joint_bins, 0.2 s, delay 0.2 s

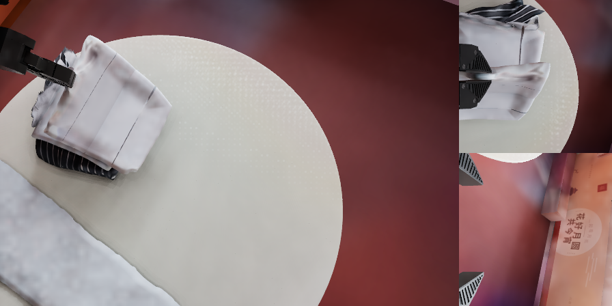R joints 5 -14 -21 -139 12 74 48, 478 -340 176, 77 21 -60, 26 -97 -1, 108. L joints -77 68 -55 -69 85 86 -6, 518 456 215, 30 -25 -92, -4 -97 25, 10. Camera 200 32 957, 35 12 -93, 33 -94 0

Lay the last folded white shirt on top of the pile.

128 128 128 128 128 128 128 255 129 127 117 137 110 115 104 0
